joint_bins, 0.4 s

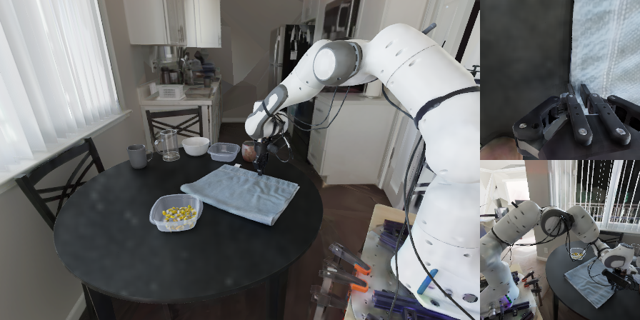R joints -26 53 -1 -86 0 140 -28, 630 -325 21, 0 -3 -100, -5 100 -3, 16. Camera 135 576 544, 52 -75 -41, -82 -57 1

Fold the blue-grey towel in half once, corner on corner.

129 120 128 123 128 125 128 0
